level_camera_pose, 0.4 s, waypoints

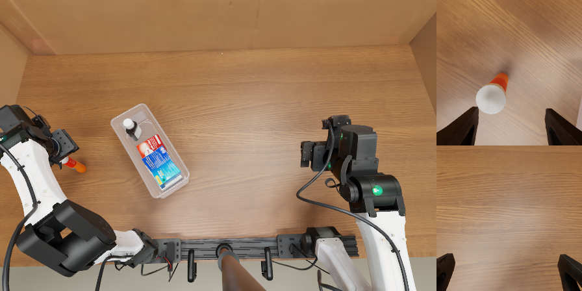R 269 666 239, -2 77 63, 100 0 3, 94. L -458 732 245, -22 95 23, 77 2 64, 59. Camera 900, -1 94 34, 100 1 0
R567666310498577563600500503094 L385683311478595523577502564059

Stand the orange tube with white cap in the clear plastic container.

R567667310498577563600500503095 L381681307482593532587500549060
